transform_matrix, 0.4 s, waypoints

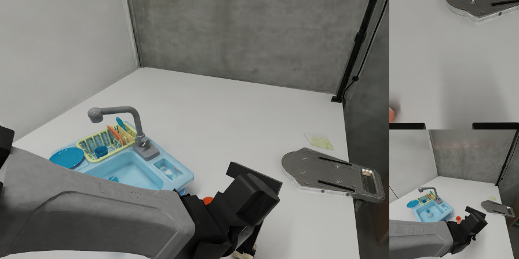R 486 -339 89, 74 -14 -65, -20 -98 -1, 8. Camera 192 -371 565, 74 35 -58, 40 -92 -4
matrix: 0.639 -0.199 0.743 0.486 -0.140 -0.980 -0.142 -0.339 0.756 -0.014 -0.654 0.089; gripper: 0.008

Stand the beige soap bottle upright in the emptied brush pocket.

matrix: 0.608 -0.287 0.741 0.515 -0.189 -0.958 -0.215 -0.269 0.771 -0.009 -0.636 0.207; gripper: 0.000
